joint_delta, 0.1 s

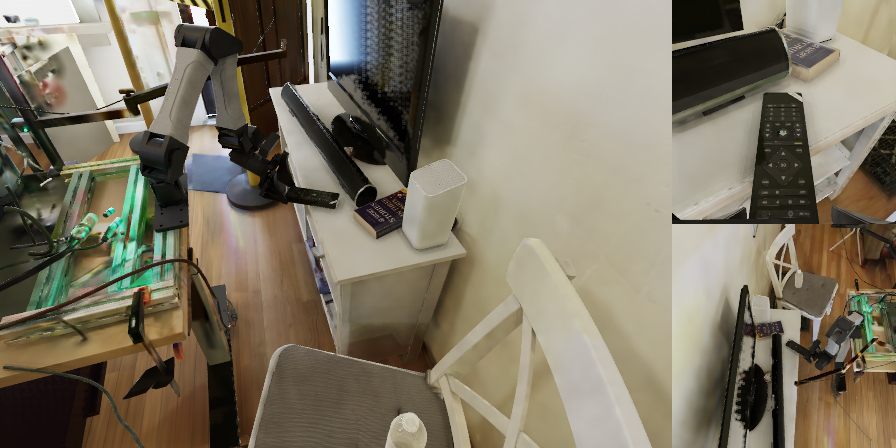R joints 51 140 44 20 63 73, 288 140 314, 76 -48 -44, -53 -85 2, 73. Camera 161 -714 978, 23 70 -68, 95 -31 0

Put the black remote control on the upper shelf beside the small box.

R500500505501493499500
